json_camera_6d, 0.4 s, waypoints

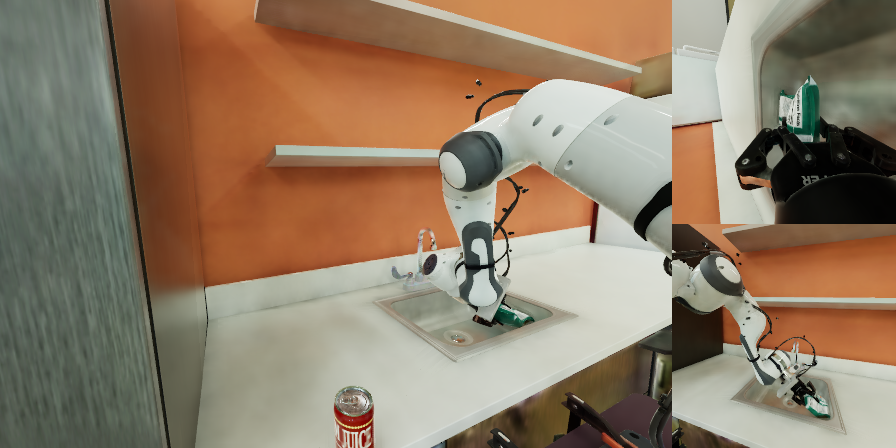R 552 301 893, 80 53 28, -50 85 -15, 56. Camera 513, -4 -99 -13
{"arm": {"position": [0.552, 0.301, 0.893], "rotation": [0.315, 0.017, -0.949, -0.504, 0.850, -0.153], "gripper": 0.056}}

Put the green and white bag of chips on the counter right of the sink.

{"arm": {"position": [0.550, 0.307, 0.895], "rotation": [0.304, 0.032, -0.952, -0.506, 0.852, -0.133], "gripper": 0.056}}
